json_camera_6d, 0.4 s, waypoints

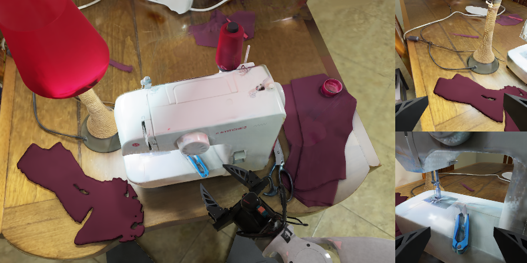R 41 108 684, -63 -59 50, 76 -59 27, 66. L -430 152 506, 19 -48 85, 97 20 -10, 90. Camera 796, 0 -42 -91
{"right": {"position": [0.041, 0.108, 0.684], "rotation": [-0.128, -0.552, -0.824, 0.763, -0.585, 0.274], "gripper": 0.066}, "left": {"position": [-0.430, 0.152, 0.506], "rotation": [0.120, -0.852, -0.509, 0.975, 0.198, -0.103], "gripper": 0.090}}

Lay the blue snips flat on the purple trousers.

{"right": {"position": [0.043, 0.111, 0.692], "rotation": [-0.192, -0.610, -0.769, 0.760, -0.588, 0.277], "gripper": 0.062}, "left": {"position": [-0.430, 0.152, 0.506], "rotation": [0.120, -0.852, -0.509, 0.975, 0.198, -0.103], "gripper": 0.090}}
